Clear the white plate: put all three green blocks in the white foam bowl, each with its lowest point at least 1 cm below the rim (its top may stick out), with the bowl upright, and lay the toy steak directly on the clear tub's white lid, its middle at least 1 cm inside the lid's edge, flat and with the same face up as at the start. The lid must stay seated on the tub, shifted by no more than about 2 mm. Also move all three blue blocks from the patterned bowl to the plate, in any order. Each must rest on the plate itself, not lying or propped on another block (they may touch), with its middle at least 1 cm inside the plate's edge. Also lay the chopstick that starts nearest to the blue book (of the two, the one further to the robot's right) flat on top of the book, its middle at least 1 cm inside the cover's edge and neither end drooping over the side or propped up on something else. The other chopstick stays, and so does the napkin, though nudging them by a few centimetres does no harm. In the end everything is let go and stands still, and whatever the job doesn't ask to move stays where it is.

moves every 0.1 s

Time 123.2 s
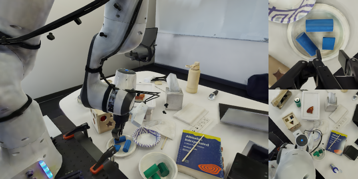C526 R481637394486599510471505404039e482473348

R498454491500498498540
R497473494500498499540
R497486498500498499538
R498494501501498499529
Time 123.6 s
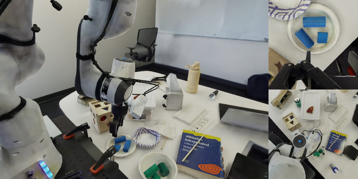C526 R481628391487599508472504404074e475465339

R499498504501498500519
R501499505502499500509
R502499505
R502500504
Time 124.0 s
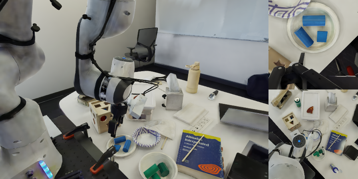C526 R480627391487599508472504404088e474465339

R502500504
R502500504
R502500504
R502500503
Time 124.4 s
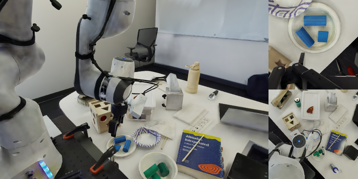C526 R480627392487599509473505404088e474465339

R501500502
hold
hold
hold
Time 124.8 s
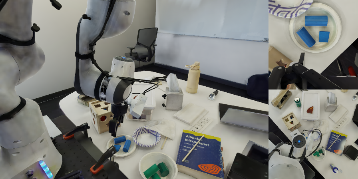C526 R480627392487599510473506404088e474465339

hold
hold
hold
hold
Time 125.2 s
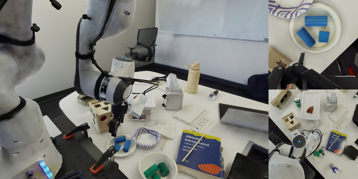C526 R481627392487599510472506404088e474465338

hold
hold
hold
hold
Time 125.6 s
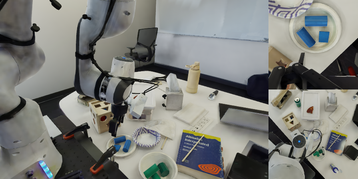C526 R481627392487599510472506404088e474465338

hold
hold
hold
hold
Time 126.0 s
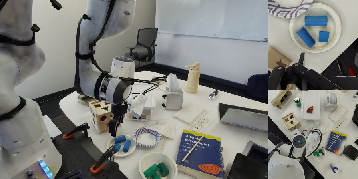C526 R480627392487599510472506404088e474465338

done
